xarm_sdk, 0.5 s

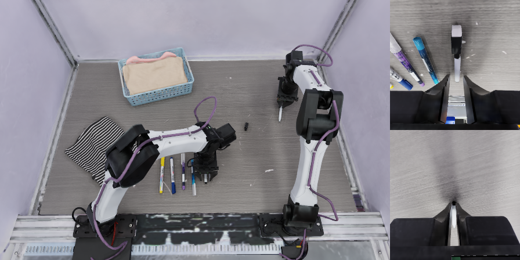R 481 -356 21, 25 -7 -97, -23 -97 1, 9. L 172 -30 16, 0 0 -100, 2 -100 0, 27. Camera -159 -9 949, 49 1 -87, 0 -100 -2
right.set_servo_cartesian([480.6, -355.6, 20.6, 179.4, -15.0, -13.0])
right.set_gripper_position(84)
left.set_servo_cartesian([172.3, -30.0, 16.1, -179.8, 0.0, 0.9])
left.set_gripper_position(261)

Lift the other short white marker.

right.set_servo_cartesian([477.1, -341.2, 74.8, 181.2, -14.5, -12.3])
right.set_gripper_position(0)
left.set_servo_cartesian([172.6, -28.4, 42.1, -181.0, 0.1, -1.9])
left.set_gripper_position(262)
